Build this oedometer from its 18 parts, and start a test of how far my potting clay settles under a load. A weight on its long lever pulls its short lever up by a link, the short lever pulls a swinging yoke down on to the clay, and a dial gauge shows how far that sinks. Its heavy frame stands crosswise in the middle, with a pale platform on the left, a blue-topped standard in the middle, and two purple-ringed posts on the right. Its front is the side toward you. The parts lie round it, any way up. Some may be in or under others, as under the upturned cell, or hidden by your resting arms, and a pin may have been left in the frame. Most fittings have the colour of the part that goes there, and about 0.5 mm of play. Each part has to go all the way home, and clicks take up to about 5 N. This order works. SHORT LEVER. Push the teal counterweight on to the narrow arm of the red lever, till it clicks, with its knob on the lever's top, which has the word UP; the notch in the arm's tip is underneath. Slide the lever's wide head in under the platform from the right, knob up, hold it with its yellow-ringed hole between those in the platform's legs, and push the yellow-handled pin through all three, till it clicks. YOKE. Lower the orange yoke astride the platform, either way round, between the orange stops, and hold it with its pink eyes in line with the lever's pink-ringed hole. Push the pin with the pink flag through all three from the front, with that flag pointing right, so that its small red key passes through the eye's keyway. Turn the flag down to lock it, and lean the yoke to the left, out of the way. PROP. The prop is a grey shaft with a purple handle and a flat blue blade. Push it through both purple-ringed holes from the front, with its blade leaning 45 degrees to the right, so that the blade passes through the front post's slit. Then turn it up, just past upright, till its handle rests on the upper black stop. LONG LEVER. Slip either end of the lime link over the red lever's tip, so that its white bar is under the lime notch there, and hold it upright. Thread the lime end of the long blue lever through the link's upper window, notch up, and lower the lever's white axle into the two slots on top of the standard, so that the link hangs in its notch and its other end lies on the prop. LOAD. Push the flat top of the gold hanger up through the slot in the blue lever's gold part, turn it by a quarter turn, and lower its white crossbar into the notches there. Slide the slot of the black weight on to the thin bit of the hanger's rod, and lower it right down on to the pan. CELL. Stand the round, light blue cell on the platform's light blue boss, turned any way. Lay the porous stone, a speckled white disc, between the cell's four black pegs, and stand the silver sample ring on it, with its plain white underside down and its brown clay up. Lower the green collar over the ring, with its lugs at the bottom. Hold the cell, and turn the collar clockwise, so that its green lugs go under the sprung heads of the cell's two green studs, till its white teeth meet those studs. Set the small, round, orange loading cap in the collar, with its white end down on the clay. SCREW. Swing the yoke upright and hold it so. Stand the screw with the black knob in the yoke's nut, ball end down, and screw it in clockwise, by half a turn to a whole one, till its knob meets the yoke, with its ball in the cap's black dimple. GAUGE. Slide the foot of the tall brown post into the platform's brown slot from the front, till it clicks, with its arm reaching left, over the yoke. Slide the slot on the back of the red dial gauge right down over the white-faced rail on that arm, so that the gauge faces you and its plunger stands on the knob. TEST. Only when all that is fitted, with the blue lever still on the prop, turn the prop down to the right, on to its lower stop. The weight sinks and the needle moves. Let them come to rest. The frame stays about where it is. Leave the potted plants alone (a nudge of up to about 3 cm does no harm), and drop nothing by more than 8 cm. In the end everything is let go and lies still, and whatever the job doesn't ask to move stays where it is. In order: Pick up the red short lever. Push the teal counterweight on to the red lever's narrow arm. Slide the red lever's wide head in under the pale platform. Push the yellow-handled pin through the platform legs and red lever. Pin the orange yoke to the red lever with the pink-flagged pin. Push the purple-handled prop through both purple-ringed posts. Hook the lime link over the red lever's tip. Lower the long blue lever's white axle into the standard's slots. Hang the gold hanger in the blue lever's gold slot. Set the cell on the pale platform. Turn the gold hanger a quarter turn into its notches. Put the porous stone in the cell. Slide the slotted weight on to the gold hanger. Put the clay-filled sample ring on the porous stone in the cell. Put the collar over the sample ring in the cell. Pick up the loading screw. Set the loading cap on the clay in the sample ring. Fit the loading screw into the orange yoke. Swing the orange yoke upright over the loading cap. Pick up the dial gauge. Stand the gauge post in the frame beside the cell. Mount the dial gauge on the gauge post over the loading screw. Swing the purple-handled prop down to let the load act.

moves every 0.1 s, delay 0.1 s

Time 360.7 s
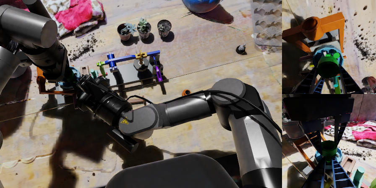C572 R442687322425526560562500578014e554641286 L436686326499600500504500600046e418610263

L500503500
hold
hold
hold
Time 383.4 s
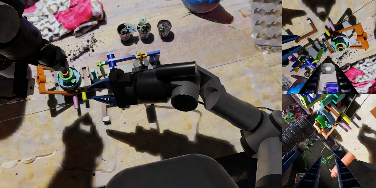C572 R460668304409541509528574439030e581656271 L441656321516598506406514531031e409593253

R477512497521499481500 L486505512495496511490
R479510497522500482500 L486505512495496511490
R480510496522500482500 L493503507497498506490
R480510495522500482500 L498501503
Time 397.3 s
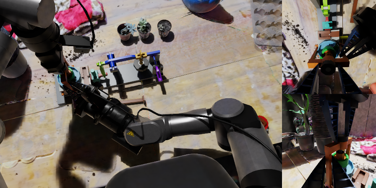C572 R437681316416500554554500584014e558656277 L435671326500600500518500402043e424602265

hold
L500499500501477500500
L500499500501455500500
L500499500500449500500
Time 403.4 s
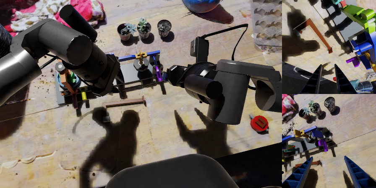C572 R529672319478586546596527494074e605620272 L484680312534594497530492595029e420599263

R555492507487510497500e515483484 L506535494495483497500
R556495505486511496500 L504531494495485497500
R556499498486514497500 L505526496497487497500
R554503493487517498500 L504524495497489498500
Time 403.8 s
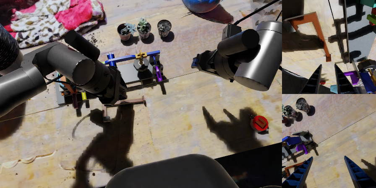C572 R551669321489595530595519476074e612612265 L486693311540592501504497600029e418604262

R551512484489519499500 L504522495497489498500
R547517478491521500500 L505522495497489498500
R545523471492523500500 L503513496498495499500
R542526467492524500500 L501505496
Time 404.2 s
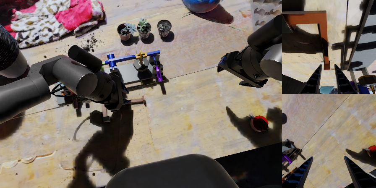C572 R570674316495598519584514447074e617603256 L488701310542591505489500599029e417607262

R542527464492524500500 L501501498
R542528464492524500500
R541527465492523499500
R538525466493521499500 Le497506499
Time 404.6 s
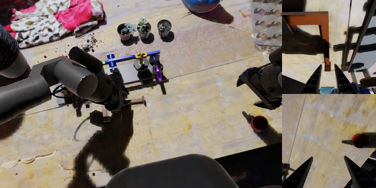C572 R586683304499599511561509421074e617587246 L488702310542591504489501599029e417608263

R532522470494519500500 Le497507499
R529520473494517500500
R524516479496514500500
R520513482497512500500
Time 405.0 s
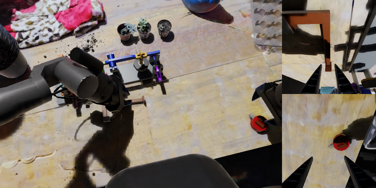C572 R598691294500600504539503408074e615580243 L488702309542591504489501599029e417609262

R518512483497511500500
R518512484497511500500
R511508490498507500500
R505503495499503500500
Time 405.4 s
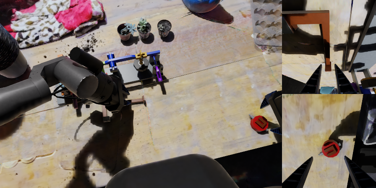C572 R604696288500600500526500403074e615579243 L488702309542591504489501599029e417609262

hold
R501501499
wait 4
R499511499 L503507500
R498520498 L506512500
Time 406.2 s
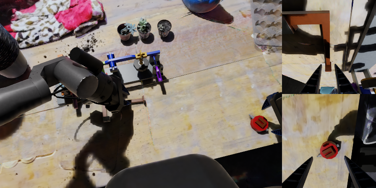C572 R605697288501600500524500403074e615580243 L488702309542591504489501599029e417610262

R496521498 L507514500501500500500
R497511500 L504508500
R498508501 L503506499
R500509501 L504507499
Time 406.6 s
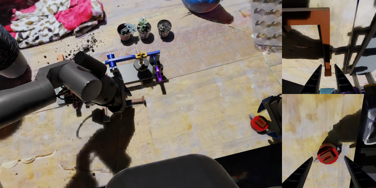C572 R604703287500600500524499403074e617585244 L490706310542591505489500599029e418612263

R499510500 L503508500
R499509500 L502506501
R499507500 L502505501
R499505501 L502504500
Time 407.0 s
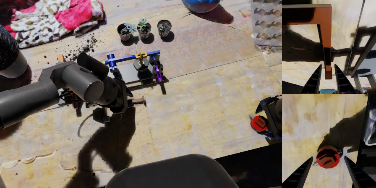C572 R604707287500600500524500403074e618588245 L491708309542591505489500599029e419613264

R500506501 L502504500
R500506500 L502504501e501508500
R500505500 L502505501e500508500
R500503500500500500460 L502502500500500500472
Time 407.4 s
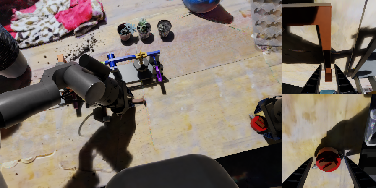C572 R604709287500600500524500403074e619590245 L492710310542591505489500599029e419614264

R500501500500500500460 L501501500500500500472
R500500500500500500460 L501500500500501500485
R500500500500500500460 L501500500500501500490
R500500500500500500460 L501500501500500500490
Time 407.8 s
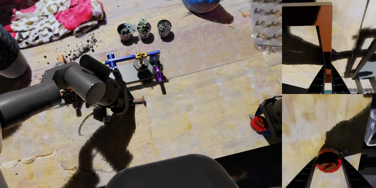C572 R604710287500600500524500403054e619591246 L492710309542591505489500599012e419615264

R499500500500500500460 L502500501500500500490
hold
hold
hold
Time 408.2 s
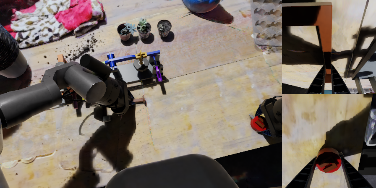C572 R604710287500600500524500403054e619590246 L492710310542591505489500599012e420614264

hold
R497486500499501500490 L499486500501501501490
R495473501498502501490 L498472500501501502490
R480470507493506502490 L495466503506506508490
R465475509488510504490 L493469503511512514490
R449478516486511507490 L491470503514516518490
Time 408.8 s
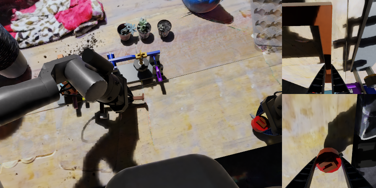C572 R599701286498599490516490402054e618591247 L491701310535594507496494600012e421606264

R446479517485513508490 L489471503515516519490
R441479518485514509490 L490472504515517520490
R441478516484514508490 L489473502515517520490e512477497
R441478516484513508490 L487476503515517520490e507485497
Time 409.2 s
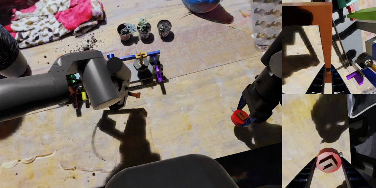C572 R578693289486593467498466406054e617612256 L486690311510597521523477595011e427592263

R442479515484513508490 L487478503515517519490
R443479514483514508490 L484482504515517520490
R444479513482514508490e469509533 L481486504515517520490e503495499
R444479512482514507490e469504529 L477491504515516520490e496505501
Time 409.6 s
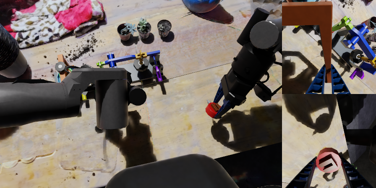C572 R555685293468580449485442420054e606624271 L479681313490590542553469579011e431585262

R446480513483514506490 L477495503514516519490
R445479512483514507490 L474498503513516519490
R446480511482514507490 L472499504514517520490e491513502
R450481510484513507490 L471499504514517520490e486521504
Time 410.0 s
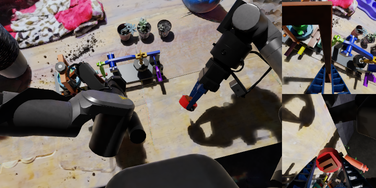C572 R532676298449561439476422442054e593628280 L469679315478574563578474557011e430587263

R454483509485512506490e479502511 L470503502513515519490
R460485509487511505490e483499509 L469502503513515520490
R466488508489509503490 L470502503513516520490e482524500
R472490507491508504490 L476507506510512515490e475532499
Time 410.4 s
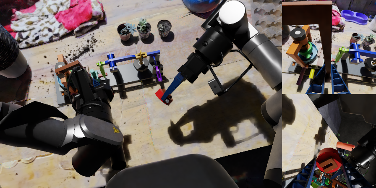C572 R514670300435543438474410464054e585630284 L458677318477552583594490532011e426594264

R475491506492507504490 L479514508506507509490
R477491506492506503490 L487515514503503505490
R477491505492506503490 L490517517
R487494504496504502490 L496510511e489517497
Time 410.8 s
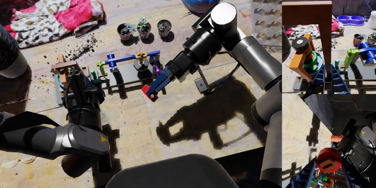C572 R504666302427533439476405478054e581633285 L451682322479542588597500523012e419603263

R497498502 L498504502e489512496
R500499501 L498500500
hold
hold
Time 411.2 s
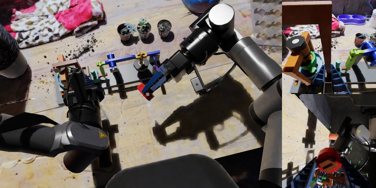C572 R502665303426530440476405481054e580633285 L451684324479542588597500523012e417608262

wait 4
L500502501
L500504502
L500504502e491515496
L501504501e488518494
L498503500
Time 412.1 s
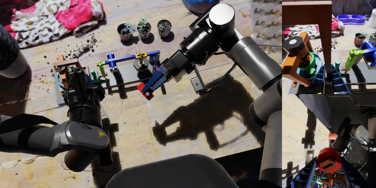C572 R502665303426530440476405481054e580633285 L451685325480542589598501522012e415610261

L499503500
Le495510497
Le495509497
L498501499
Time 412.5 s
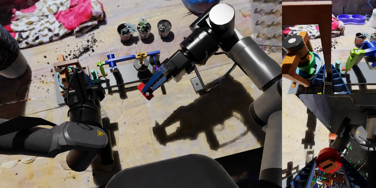C572 R502665303426530440476405481054e580633285 L451685325480542589598500522012e413614260

hold
hold
L500500500
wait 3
L499500501
L499499501
L499499503
L499499504e491516493
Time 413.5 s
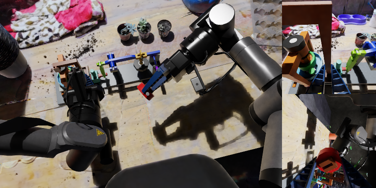C572 R502665303426530440476405481054e580633285 L450685325479542588597500523012e412615259

L499499504501500501490e489519492
L498500504
L499500505
L500500500
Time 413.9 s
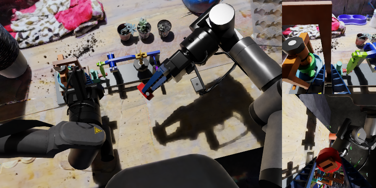C572 R502665303426530441476405481054e580633285 L450685327479542588597501523012e409619257

L500500500
hold
hold
hold
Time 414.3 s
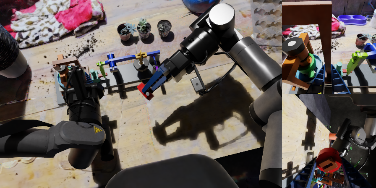C572 R502665303426530441476405481054e580633285 L450685327479541589597501523012e409619257

L500500502
L499500504
L499500504
L499500504e495510496
L499499504501500501490e495511495
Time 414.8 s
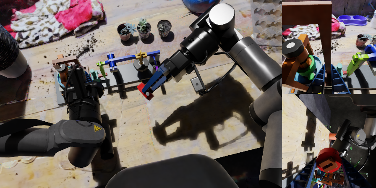C572 R502665303426530441476405481054e580633285 L450685328479541589597501523012e409619257

L499499504
L499499503
L499499502
hold
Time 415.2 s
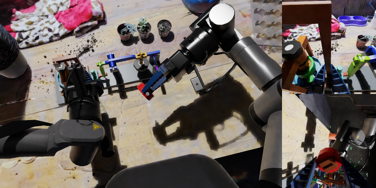C572 R502665303426530441476405481054e580633285 L449685329479540589597502523012e408621256

hold
L500499501501500500514
L500499501501500500509
L500500500500500500506
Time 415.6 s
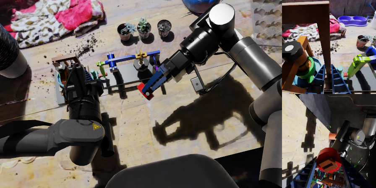C572 R502665303426530441476405481054e580633285 L449685329478540589597502523017e408622256

hold
hold
hold
L503496490
L505492480
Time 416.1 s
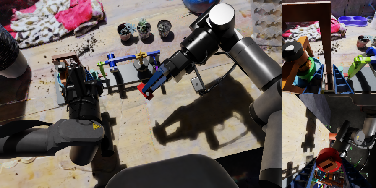C572 R502665303426530441476405481054e580633285 L449685329478540589597502523020e408622256

L506501474507501501500
L506512473515501502500
L506528473516501503500e510561487
L503530481517501504500e510564479
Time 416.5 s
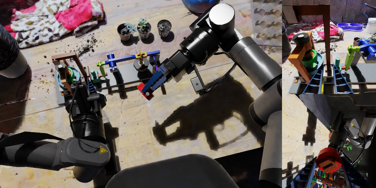C572 R502665303426530441476405481054e580633285 L452685320479525594598500522020e410630256

L497525496509500502480
L496516510501500501480
L497503511500499501493
L499499504e497506494
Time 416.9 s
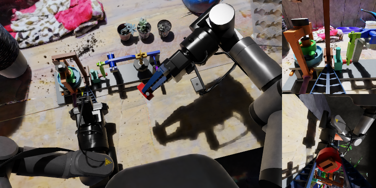C572 R502665303426530441476405481054e580633285 L451693319478514597598501522000e412644251

L502499501e497507494
hold
hold
hold
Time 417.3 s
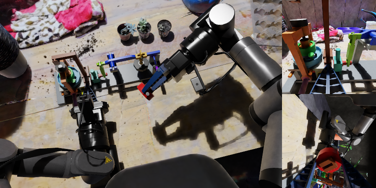C572 R502665303426530441476405481054e580633285 L452693320478514597598501522000e412645250

hold
L498500504
L497500507501500499500
L497500509e494507490
L498499509e493510487
L496501506
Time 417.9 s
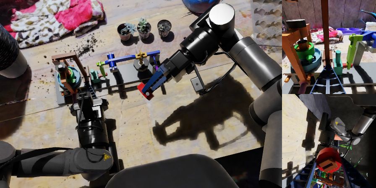C572 R502665303426530441476405481054e580633285 L451693323479513597598500521000e411646248

L497500505
L498500506
L498500506e497505493
L498499507e497505493
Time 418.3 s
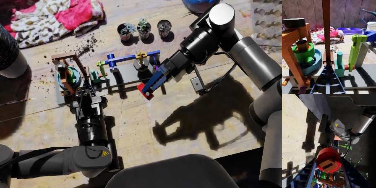C572 R502665303426530441476405481054e580633285 L450693325478513597598500522000e410648247

L497500506
L497500506
L498500506
L498499506
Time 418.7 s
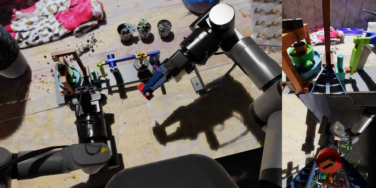C572 R502665303426530441476405481054e580633285 L450694327478514597598500522000e410649245

L498498506
L499498504
L499499503e499503497
L500499501e499503496
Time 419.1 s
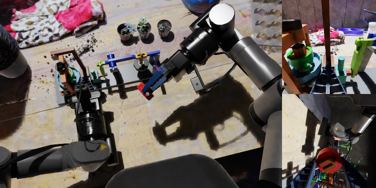C572 R502665303426530441476405481054e580633285 L449694329478514597598500522000e410648246

hold
hold
hold
R500500500504500501490 L502497489
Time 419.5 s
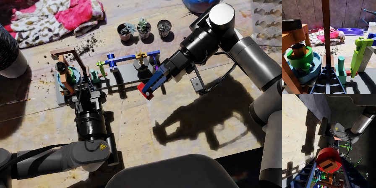C572 R502665303426530441476405481054e580633285 L449694329478514597598500522000e409649245

R500500501508500501490 L504495477
R501500500509500502490 L507497469
R501500500509500502490 L507498468
R501501500510500501490 L514496479490503500540e492501491
